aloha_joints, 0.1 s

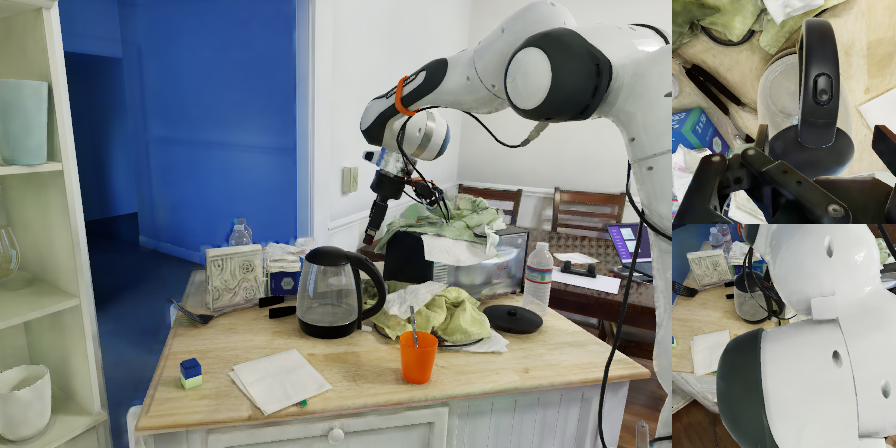R joints -19 22 -16 -94 27 121 -73, 620 -329 230, 27 14 -95, -46 89 0, 86. Camera 118 556 507, 54 -81 -23, -83 -56 2
[-0.327, 0.384, -0.287, -1.636, 0.465, 2.119, -1.269, 0.98]

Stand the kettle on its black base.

[-0.305, 0.393, -0.272, -1.710, 0.480, 2.215, -1.244, 0.84]
